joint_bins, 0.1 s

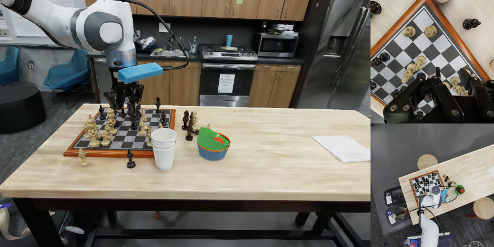R joints -7 -3 -8 -125 0 123 -77, 511 -142 145, 1 0 -100, -87 49 -1, 40. Camera -68 -456 467, 85 16 -49, 21 -98 3

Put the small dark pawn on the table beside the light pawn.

129 134 129 136 129 126 125 116
